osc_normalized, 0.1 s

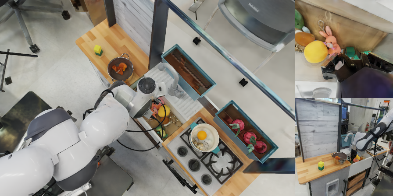R 689 -51 -81, 13 7 -99, -13 99 5, 50. Camera 422 -280 1064, 22 19 -96, 66 -75 0

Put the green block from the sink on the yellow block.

[0.000, 0.000, 0.000, 0.000, 0.000, 0.000, 0.79]
